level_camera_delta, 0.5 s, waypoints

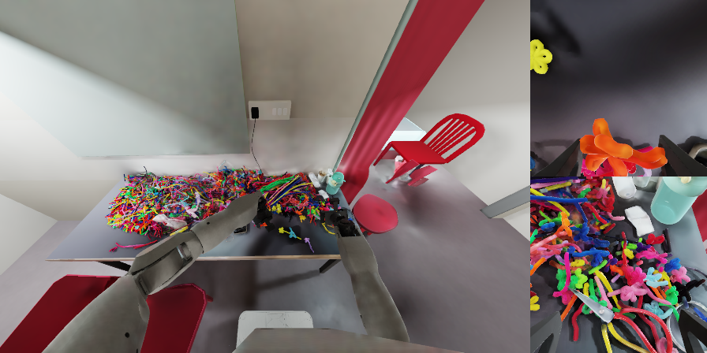R 358 745 428, 9 63 77, 99 -14 0, 89. L -15 814 388, 11 99 -13, -85 2 -52, 55. Base. Camera 899, 0 73 69, 100 1 0

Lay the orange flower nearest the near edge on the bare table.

R500500500500500500499 L493504481498498502496 B500500500
